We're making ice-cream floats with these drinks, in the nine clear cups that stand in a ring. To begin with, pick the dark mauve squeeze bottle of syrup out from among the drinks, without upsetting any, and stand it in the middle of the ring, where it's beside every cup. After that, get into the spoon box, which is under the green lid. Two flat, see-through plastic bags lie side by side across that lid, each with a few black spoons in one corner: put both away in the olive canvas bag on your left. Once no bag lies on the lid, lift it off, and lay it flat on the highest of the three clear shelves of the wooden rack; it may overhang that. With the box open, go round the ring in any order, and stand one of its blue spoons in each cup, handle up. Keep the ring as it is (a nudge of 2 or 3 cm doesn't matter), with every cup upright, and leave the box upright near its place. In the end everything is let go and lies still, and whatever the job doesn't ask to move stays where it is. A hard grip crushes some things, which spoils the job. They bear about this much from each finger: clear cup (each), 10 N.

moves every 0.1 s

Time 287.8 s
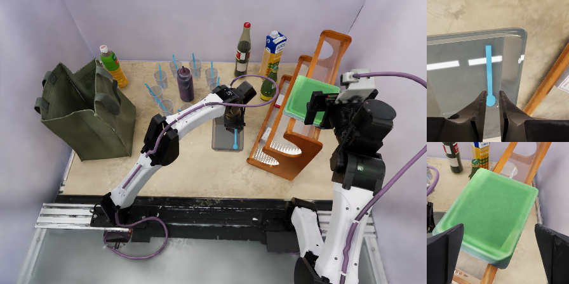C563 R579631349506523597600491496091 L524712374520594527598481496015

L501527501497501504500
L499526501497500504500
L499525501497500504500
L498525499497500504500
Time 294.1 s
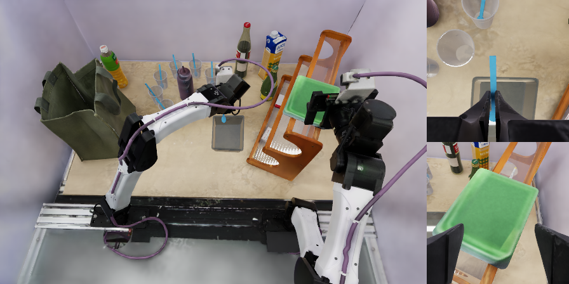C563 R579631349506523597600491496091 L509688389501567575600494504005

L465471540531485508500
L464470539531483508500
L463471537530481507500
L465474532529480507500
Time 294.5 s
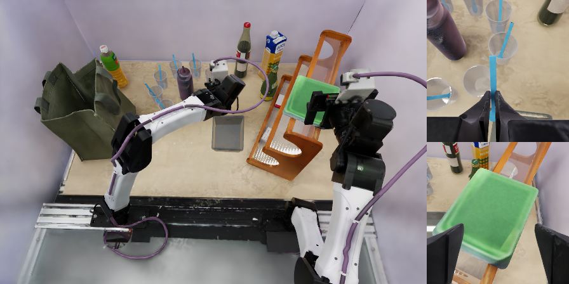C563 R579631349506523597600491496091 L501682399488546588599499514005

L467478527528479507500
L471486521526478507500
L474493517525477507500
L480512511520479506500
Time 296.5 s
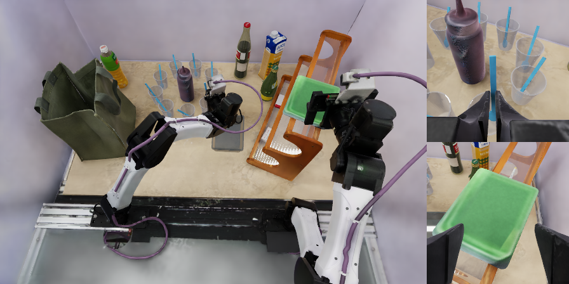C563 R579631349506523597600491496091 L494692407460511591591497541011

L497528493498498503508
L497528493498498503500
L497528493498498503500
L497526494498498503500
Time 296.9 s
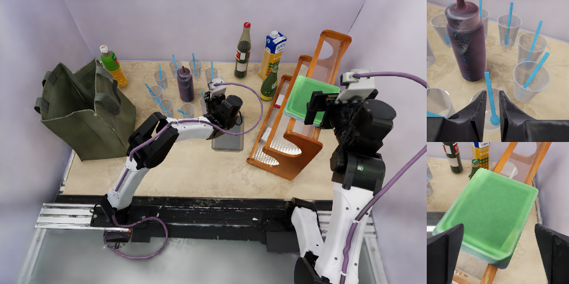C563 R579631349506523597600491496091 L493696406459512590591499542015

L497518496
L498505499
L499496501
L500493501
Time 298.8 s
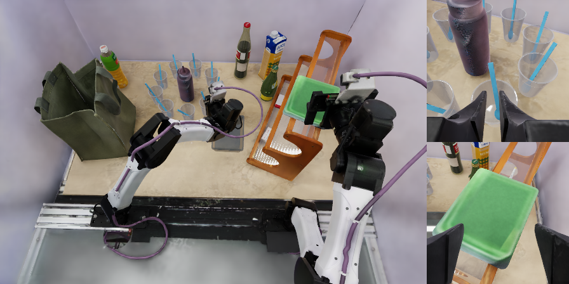C563 R579631349506523597600491496091 L493696403458512590591501542019

L510441465501506499529
L505445456500509500540
L496458451498510503540
L493483464496507505540
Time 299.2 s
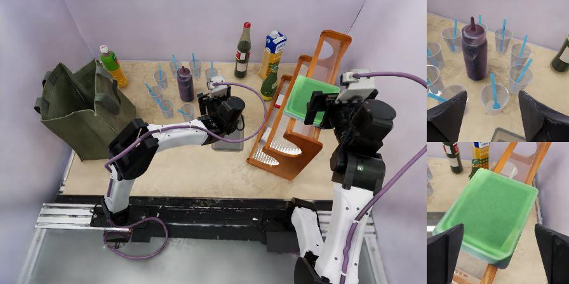C563 R579631349506523597600491496091 L495675391467510594594493534075

L495500480496505506524
L499513493495502507508
L499522497495502508500
L499520498495502507500
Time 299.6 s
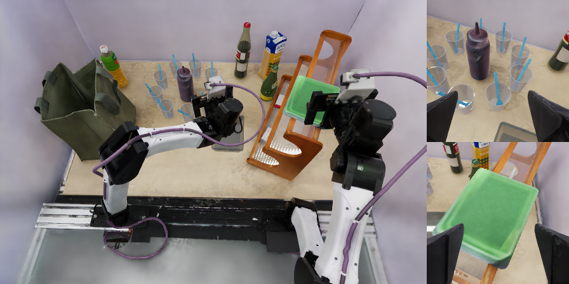C563 R579631349506523597600491496091 L494672388468510594594494532090

L500519498496502506500
L501516499496501505500
L502512500497501504500
L503510501498501503500
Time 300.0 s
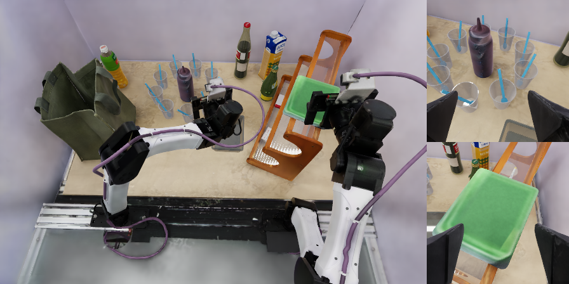C563 R579631349506523597600491496091 L494675387468511594595498532090

L503508501
L502504501
L502501500
hold
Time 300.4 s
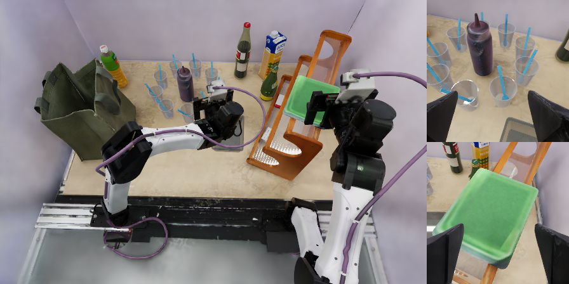C563 R579631349506523597600491496091 L494677388469512594595501531090

hold
hold
hold
L501498500
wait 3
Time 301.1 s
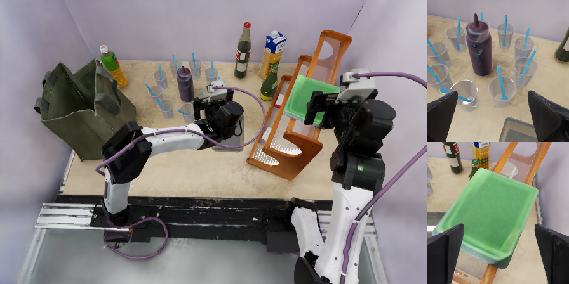C563 R579631349506523597600491496091 L494676388469511594595500531090

hold
hold
hold
hold
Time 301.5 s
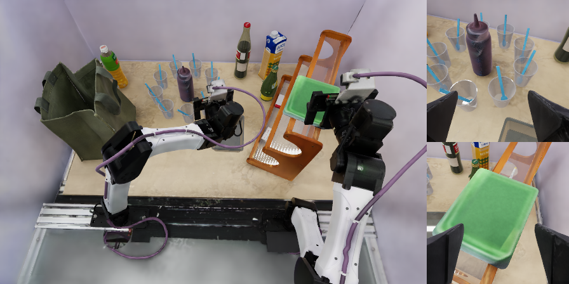C563 R579631349506523597600491496091 L494676388469511594595500531090

hold
hold
hold
hold
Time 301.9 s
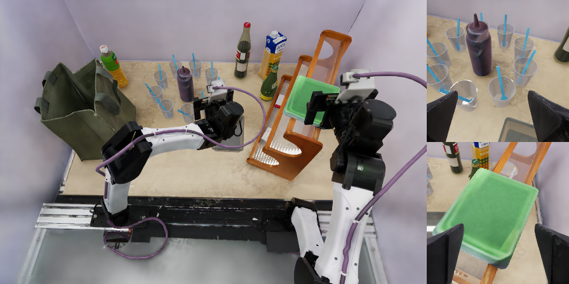C563 R579631349506523597600491496091 L494676388469511594595500531090

hold
hold
hold
hold
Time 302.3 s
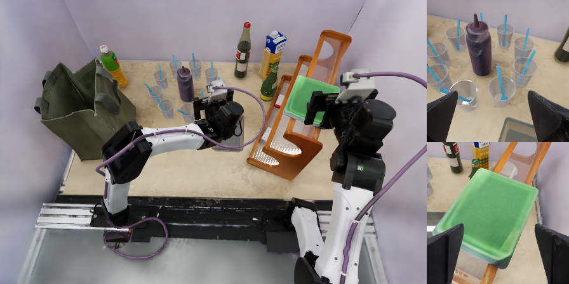C563 R579631349506523597600491496091 L494676388469511594595500531090

done
